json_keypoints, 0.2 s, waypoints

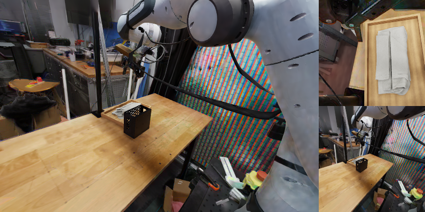R 765 -139 262, 26 6 -96, -95 -19 -27, 89. Camera 138 374 498, 54 -72 -44, -76 -64 13
{"arm": {"points": [733.4, -146.2, 378.0, 816.1, -129.3, 276.9, 713.4, -149.7, 247.8]}}

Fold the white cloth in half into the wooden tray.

{"done": true}
